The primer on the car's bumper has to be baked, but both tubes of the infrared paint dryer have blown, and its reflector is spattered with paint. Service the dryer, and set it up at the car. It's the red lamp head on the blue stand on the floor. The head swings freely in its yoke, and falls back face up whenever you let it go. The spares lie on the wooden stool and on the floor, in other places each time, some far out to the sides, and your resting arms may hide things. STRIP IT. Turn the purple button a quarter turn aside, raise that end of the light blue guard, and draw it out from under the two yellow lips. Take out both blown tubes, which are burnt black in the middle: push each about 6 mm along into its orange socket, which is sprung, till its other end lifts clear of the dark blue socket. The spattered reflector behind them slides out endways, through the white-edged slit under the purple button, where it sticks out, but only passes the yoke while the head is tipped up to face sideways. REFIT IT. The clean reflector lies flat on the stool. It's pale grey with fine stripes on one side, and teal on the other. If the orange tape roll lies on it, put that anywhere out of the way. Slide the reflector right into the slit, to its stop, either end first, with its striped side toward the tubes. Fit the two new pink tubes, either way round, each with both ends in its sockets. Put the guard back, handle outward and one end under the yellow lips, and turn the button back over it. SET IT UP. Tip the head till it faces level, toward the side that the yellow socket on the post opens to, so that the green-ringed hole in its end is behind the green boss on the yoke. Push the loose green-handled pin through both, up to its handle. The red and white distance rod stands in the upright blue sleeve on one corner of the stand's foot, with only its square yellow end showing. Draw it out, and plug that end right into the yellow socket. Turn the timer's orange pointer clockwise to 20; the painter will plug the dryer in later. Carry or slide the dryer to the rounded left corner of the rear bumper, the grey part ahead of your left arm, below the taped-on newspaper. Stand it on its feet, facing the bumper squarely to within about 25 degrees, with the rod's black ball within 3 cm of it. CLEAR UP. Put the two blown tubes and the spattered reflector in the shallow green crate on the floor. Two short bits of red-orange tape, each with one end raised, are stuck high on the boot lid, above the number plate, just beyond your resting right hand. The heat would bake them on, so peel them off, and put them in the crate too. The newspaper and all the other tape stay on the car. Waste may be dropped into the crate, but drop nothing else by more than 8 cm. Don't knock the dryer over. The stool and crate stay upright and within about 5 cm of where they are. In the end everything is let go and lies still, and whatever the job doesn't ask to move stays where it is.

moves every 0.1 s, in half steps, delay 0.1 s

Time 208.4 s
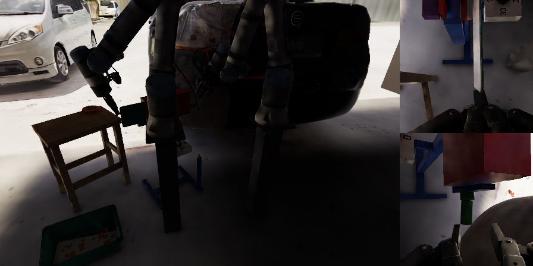C530 R498623568455586525450453573037 L402623502527594521556503417000

L504500504
hold
hold
hold
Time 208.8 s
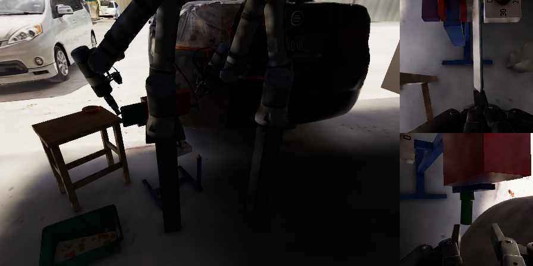C530 R498623568455586525450453573037 L403623502527594521556503417000

hold
L509500507
L520500514
L528500519
L528498519
L526498519
L526500519
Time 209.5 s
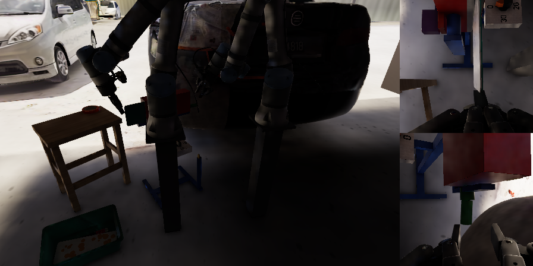C530 R498623568455586525450453573037 L407623505527594521556503417000

L526500519
L526500517
L526498517
L528500517
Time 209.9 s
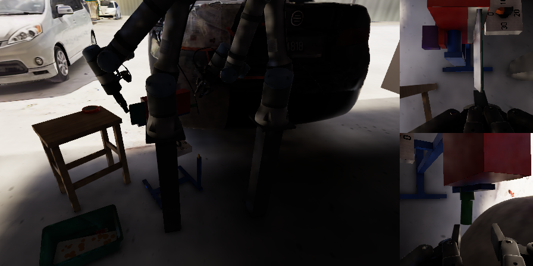C530 R498623568455586525450453573037 L412623509527594521556503417000

L528500519
L526500519
L526500519
L526500519
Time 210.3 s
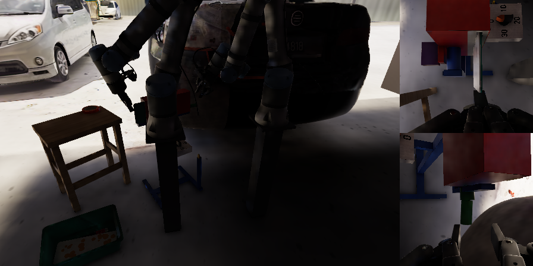C530 R498623568455586525450453573037 L418623512527594521556503417000

L526500517
L522500514
L515500510
L511500507
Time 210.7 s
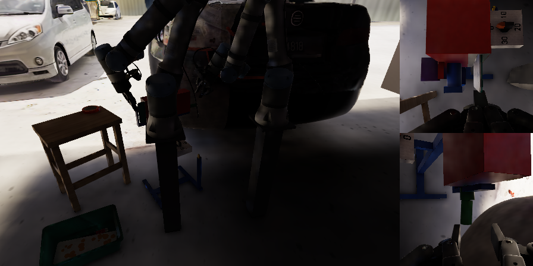C530 R498623568455586525450453573037 L422623515527594521556503417000

L511500507
L511500505
L507500505
hold
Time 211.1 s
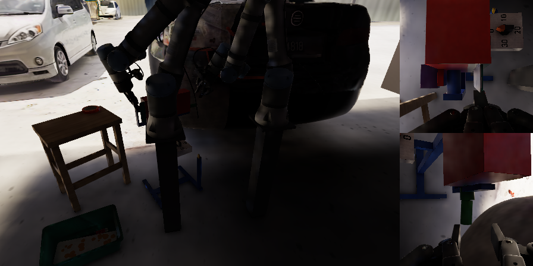C530 R498623568455586525450453573037 L423623516527594521556503417000

L496490496
L489480491
L484472488
L482472488
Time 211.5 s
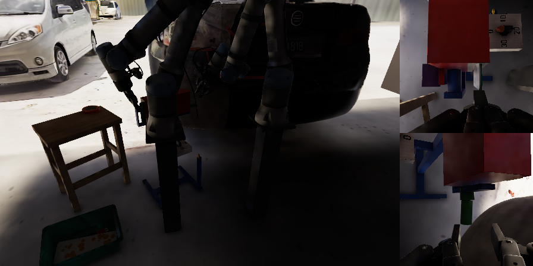C530 R498623568455586525450453573037 L422621515527594521556503417000

L485474490
L487472491
L491470493
L493466495
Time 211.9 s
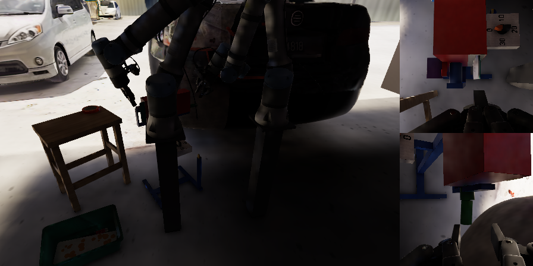C530 R498623568455586525450453573037 L420616513527594521556503417000

L495466495
L495466495
L495474495
L496484498
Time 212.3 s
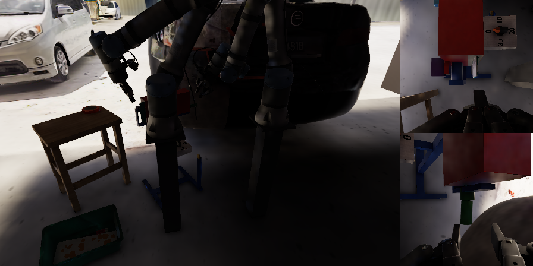C530 R498623568455586525450453573037 L419610513527594521556503417000

L498496498
hold
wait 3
R516518496494502499500
R553564486481504496500
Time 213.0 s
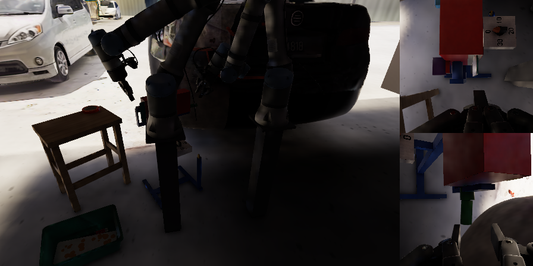C530 R498623568455586525450453573037 L419609513527594521556503417000

R601616468463506492500
R636642444449508492500
R644632425443512497500
R625600417448514500500
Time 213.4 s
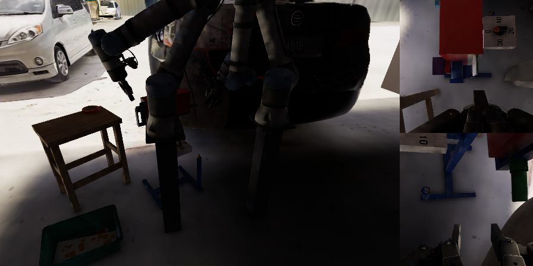C530 R516642561459591506452473584037 L419609513527594521556503417000

R583560438464510502500
R538524467482504502500
R511506491
hold
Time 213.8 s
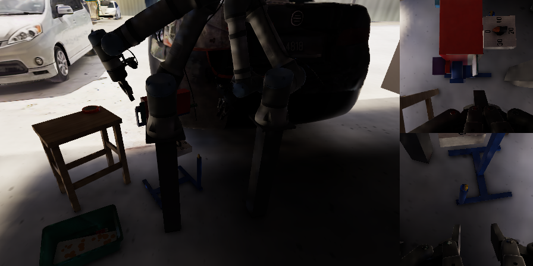C530 R530652552458590489457491590037 L419609513527594521556503417000

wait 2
R494504501
R478520505496498502500
R453542508493496507500
R432568508487492512500
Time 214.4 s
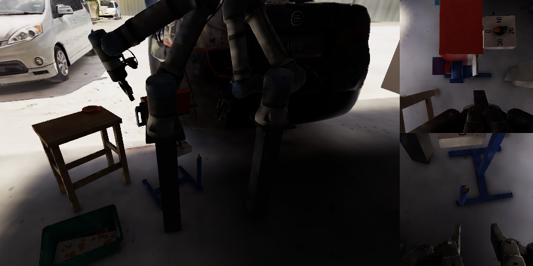C530 R527655552457589487456492590037 L419609513527594521556503417000

R422592503486490514500
R421612497482488516500
R426626489482488518500
R437632479482488520500
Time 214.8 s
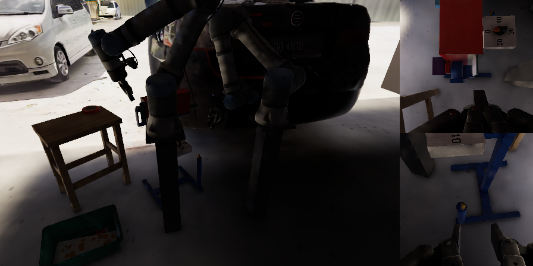C530 R514671552451584477452496587037 L419609513527594521556503417000

R454634471482488520500
R470626463484490518500
R484610464486492514500
R492586467489494511500
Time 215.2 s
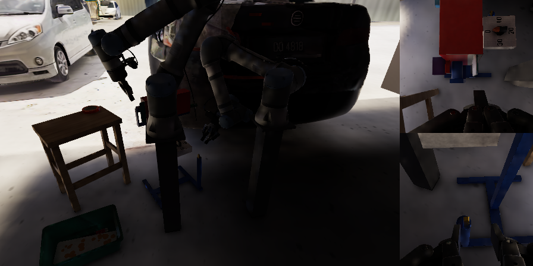C530 R506694547443574465446499584037 L419609513527594521556503417000

R497554476493494507500
R499524488
R500506498
hold
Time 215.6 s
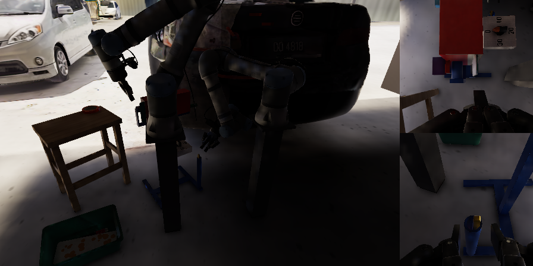C530 R506703543442571460444500583037 L419609513527594521556503417000

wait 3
R492508497
R483516494
R477522491
R477522491
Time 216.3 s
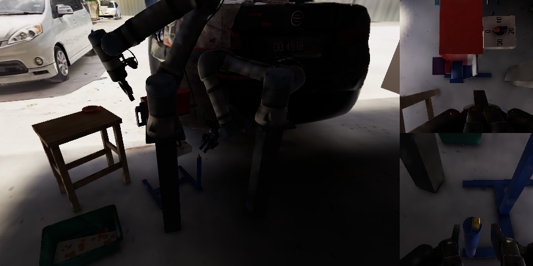C530 R504705543442570460443500583037 L419609513527594521556503417000

R477522491
R483516492
R487514493
R489514493
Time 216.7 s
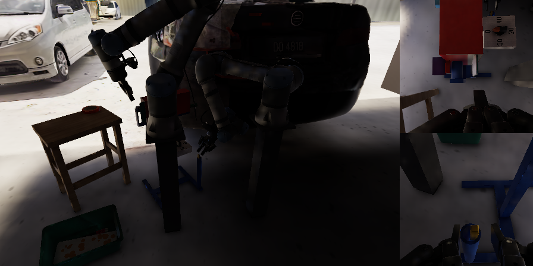C530 R500708541442570460443500583037 L419609513527594521556503417000

R485518492
R485518490
R491510493500500500464
R496504496500500500464
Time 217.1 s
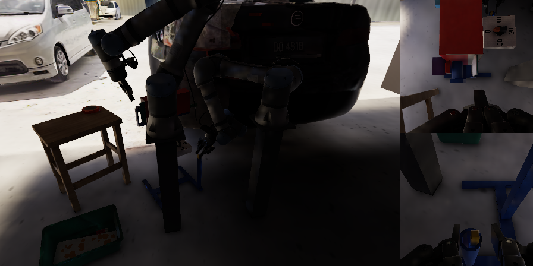C530 R498711539442570460443500582035 L419609513527594521556503417000

R500500500502500500465
R500500500500500500480
R500500500500500500490
R500500500500500500491
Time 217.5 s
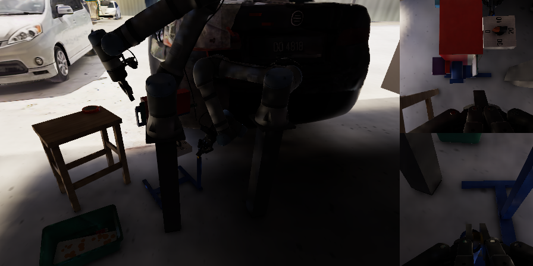C530 R498711539442570460443500582010 L419609513527594521556503417000

R500500500502500500490
hold
hold
hold
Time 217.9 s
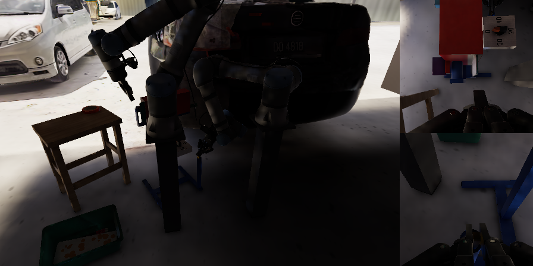C530 R498711540442571460443500582010 L419609513527594521556503417000

hold
R500494500
R500488500
R500484500
R498484502
R498478502
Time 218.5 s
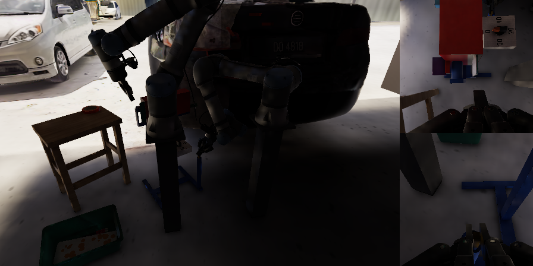C530 R498710539442571460443500582010 L419609513527594521556503417000

R498470500
R500464500
R500464500
R498464502
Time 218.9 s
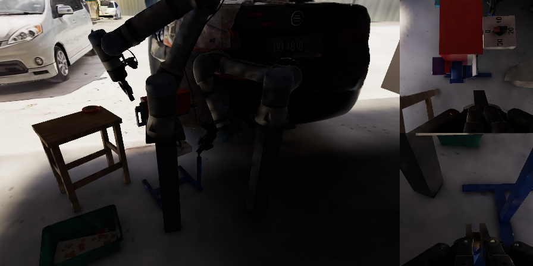C530 R498705539442571460443500583010 L419609513527594521556503417000

R498472500
R498472500
R500472500
R500464502
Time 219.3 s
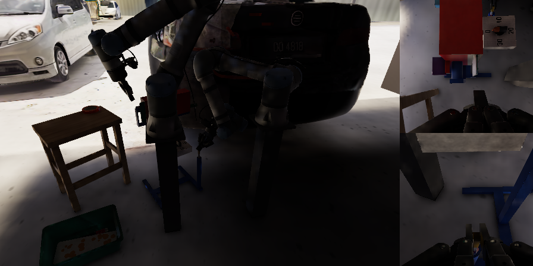C530 R498699539442571460443500583010 L419609513527594521556503417000

R500466500
R500464500
R498466500
R498464500
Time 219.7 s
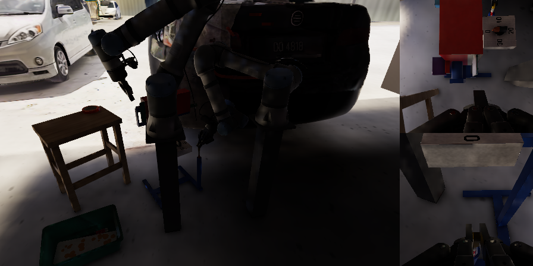C530 R498694539442571460443500583010 L419609513527594521556503417000

R498476500
R500474500
R500474500
R500464500
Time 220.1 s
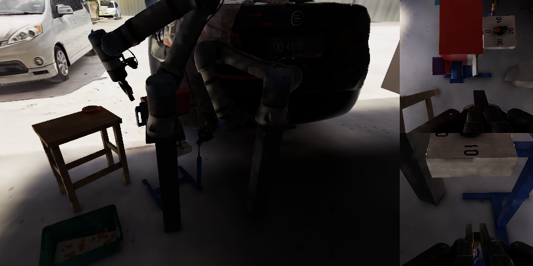C530 R498688539442571460443500583010 L419609513527594521556503417000

R500466500
R500466500
R500466500
R500464500
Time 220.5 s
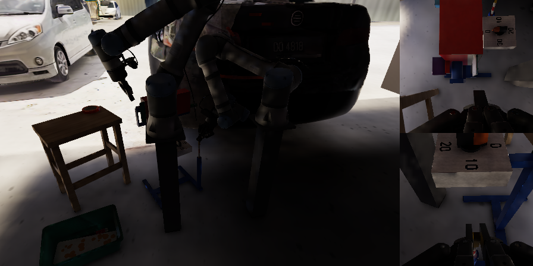C530 R498683539442571460443500583010 L419609513527594521556503417000

R500474500
R500476500
R500474500
R500464500
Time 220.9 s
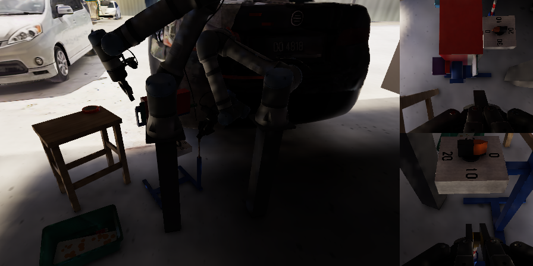C530 R499678539442571460443500582010 L419609513527594521556503417000

R498464500
R498466500
R500466500
R500466500
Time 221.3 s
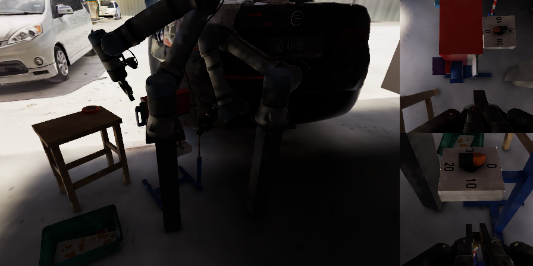C530 R498672539442571460443500583010 L419609513527594521556503417000

R500474500
R500474500
R500472500
R500466500
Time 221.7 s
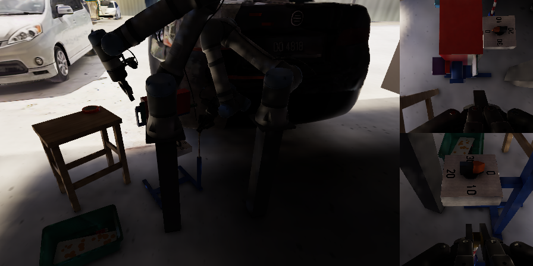C530 R499667539442571460443500582010 L419609513527594521556503417000

R500466500
R500466500
R500464500
R500466500
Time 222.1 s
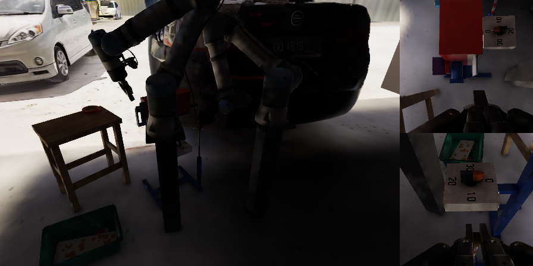C530 R499661539442571460443500582010 L419609513527594521556503417000

R500474500
R500476500
R500472500
R500466500
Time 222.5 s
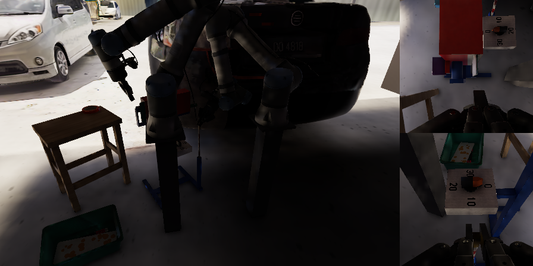C530 R499657539442571460443500582010 L419609513527594521556503417000

R500464500
R500466500
R502464500
R500466500
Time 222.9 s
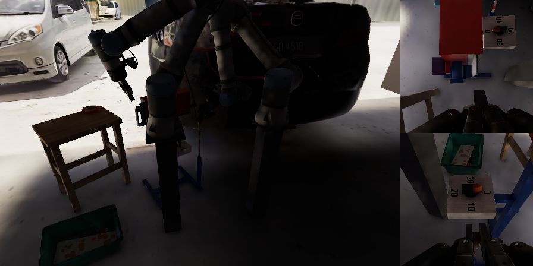C530 R499650539442571460443500582010 L419609513527594521556503417000

R500476500
R500488500
hold
hold
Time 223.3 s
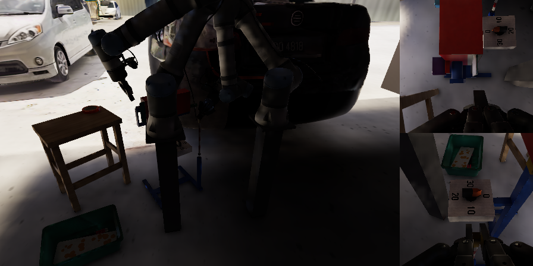C530 R499647538442571460444500583010 L419609513527594521556503417000

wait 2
R498494502498502500490
R496482504492510499491
R495464511485518496491
R492446517479528490491
R492430519475532489491
R494416519468538488491
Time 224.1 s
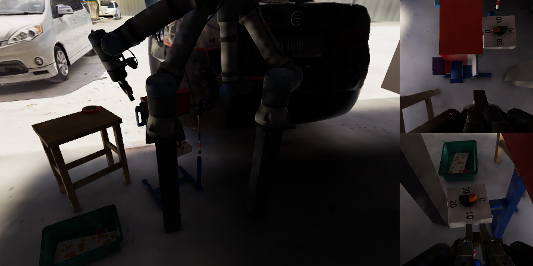C530 R498640540439569461454510588010 L419609513527594521556503417000

R498408518464542488491
R500402518462546486491
R504402516460546487491
R508404513462542486490
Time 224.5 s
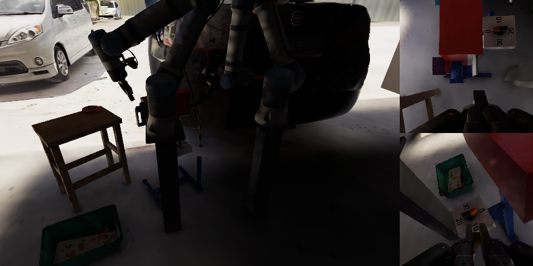C530 R497624544435566463480533592010 L419609513527594521556503417000

R511410509462540486491
R513420505466534488491
R512432503471530491490
R512448503479522494491
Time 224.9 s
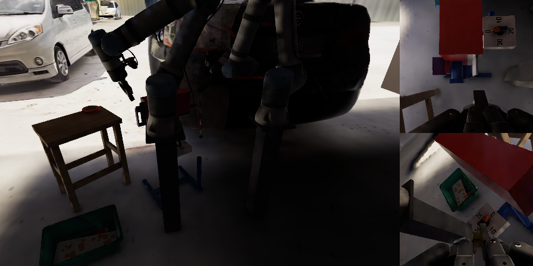C530 R499608545431563464505553584010 L419609513527594521556503417000

R508468501485514496491
R504486500494506499491
hold
hold
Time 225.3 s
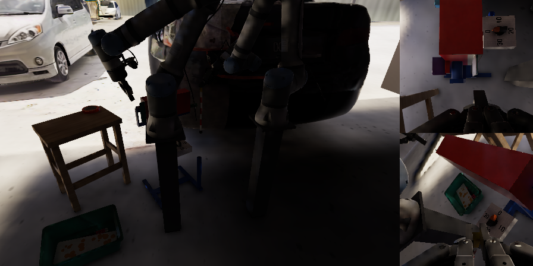C530 R500602545429562465513560579010 L419609513527594521556503417000

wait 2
R500502500498502498490
R498500502496504496491
R496502504491508495491
R493500507487512491491
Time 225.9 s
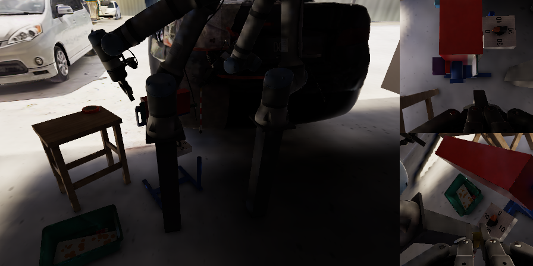C530 R500603546430562465516561577010 L419609513527594521556503417000

R491500509481516490491
R489500511476520487490
R489500511474522485490
R487502514470526481491
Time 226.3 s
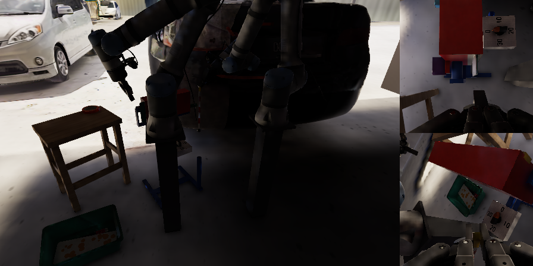C530 R499603547430563465527568568010 L419609513527594521556503417000

R486502516467530480490
R484502518463534478490
R484502518463536478491
R484502518461536476490
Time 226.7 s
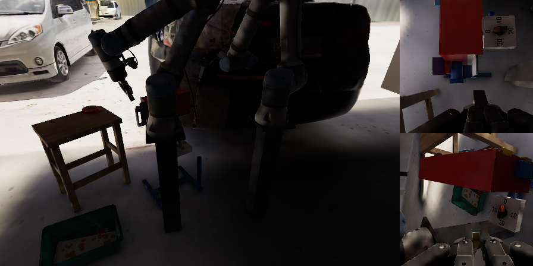C530 R496603550432564464550576541010 L419609513527594521556503417000

R484502518459538475490
R482502518457538473490
R482504520457540473490
R482502520459542473490
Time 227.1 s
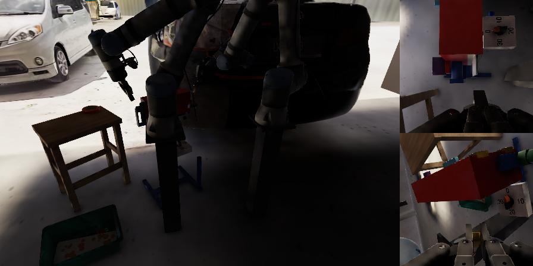C530 R493604553434565463566574512010 L419609513527594521556503417000

R482502520459542473490
R482502520459542473491
R482502520459542475491
R482502520459542475490
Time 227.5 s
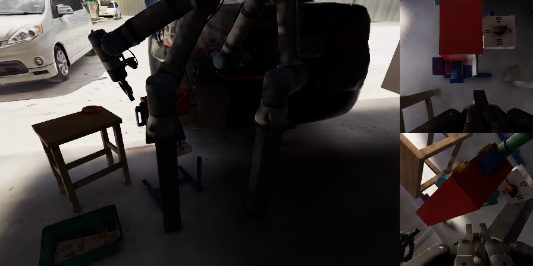C530 R490605557436567463577557470010 L419609513527594521556503417000

R484502520461540474491
R484502520463538474490
R486502518465536476490
R486502516467534478490
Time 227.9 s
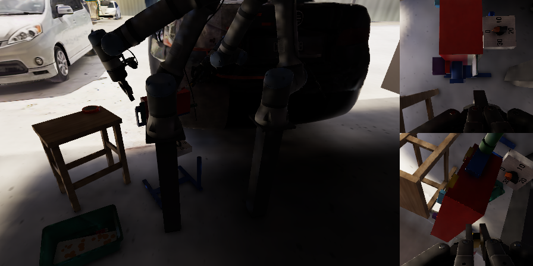C530 R487605560437568462573534441010 L419609513527594521556503417000

R487502514469532479491
R487500514474530481490
R489500513478526484490
R491500511480520486490
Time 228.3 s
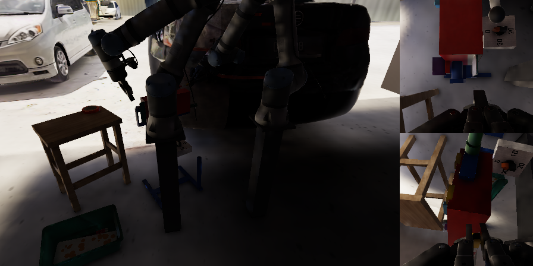C530 R485606563439569462563514423010 L419609513527594521556503417000

R493500509485516490490
R495500507489512491490
R496500504494508497491
R496498502
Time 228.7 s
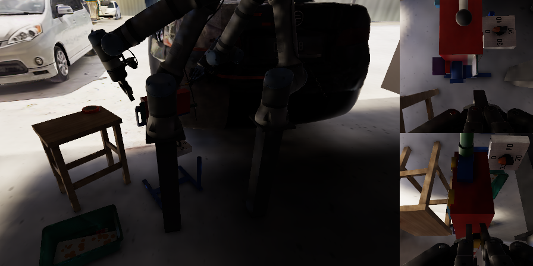C530 R485606564439570462557504418010 L419609513527594521556503417000

hold
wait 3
R500506502
R500512502
R500520502
